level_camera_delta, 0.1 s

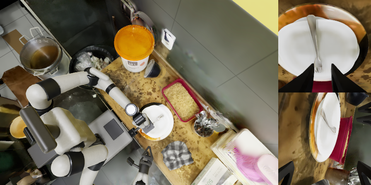R 60 1006 -88, 24 42 88, 11 -91 40, 89. L 53 976 76, 17 98 8, -59 3 81, 25. Camera 1101, 1 96 28, 100 -1 0

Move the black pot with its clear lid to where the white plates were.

R502497513499497496501 L458470545503500499501
